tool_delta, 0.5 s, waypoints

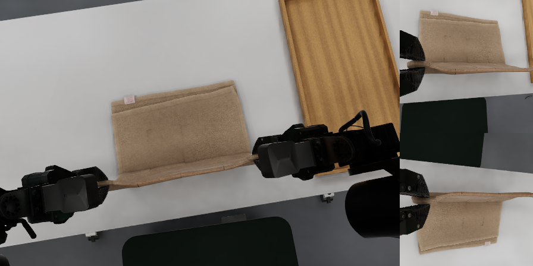R 114 767 127, -46 88 8, -17 -18 97, 9. L -187 771 74, 39 89 22, 17 17 -97, 9. Camera 996, 0 98 22, 100 0 0

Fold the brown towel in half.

R485612521522497515491 L494381524475499491491
